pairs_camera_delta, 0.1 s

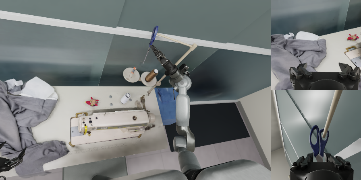R 81 -225 786, -66 -60 -44, -7 -54 84, 32. L -551 254 711, -2 -44 90, 92 33 19, 89. Camera 1092, 35 -42 -84

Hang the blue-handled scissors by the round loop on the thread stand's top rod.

R: position x=+14 y=+5 z=+5 rotation rx=-0.2 ry=-0.3 rz=+0.1 grip=-32
